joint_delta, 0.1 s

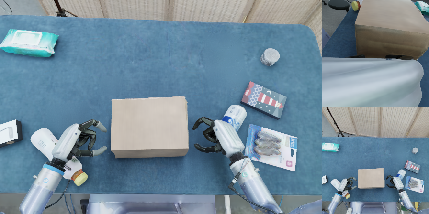R joints 37 -98 -13 -89 -62 85 12, 333 -126 80, 2 88 -48, 98 8 17, 42, tips -9 99 110, -24 136 132, -26 82 77, -42 82 68, -57 81 56. L joints -36 -107 28 -72 60 99 -37, 317 156 82, 11 -96 -25, 98 7 17, 41, tips 7 94 117, 25 131 139, 34 77 102, 40 80 69, 56 80 59. Camera 148 7 758, 38 -3 -92, 2 -100 4

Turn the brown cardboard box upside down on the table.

R503492504496506502491498t500500500i500500500 L496493496495497501510498t500500500i500500500
